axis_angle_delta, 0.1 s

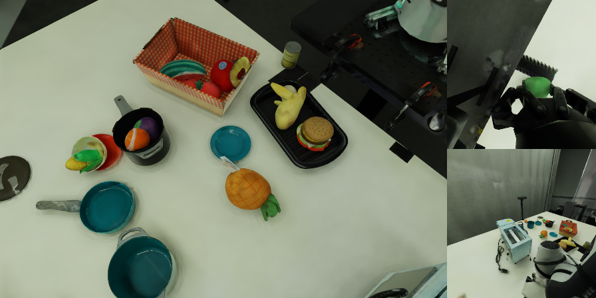R 311 457 26, -13 23 -97, 89 45 -2, 58. Camera 791 121 650, -30 -34 -89, -74 67 0

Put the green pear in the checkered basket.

position: 0.3 -1.5 3.6; rotation: -0.27 -0.38 0.88 3.1; gripper: 1.8
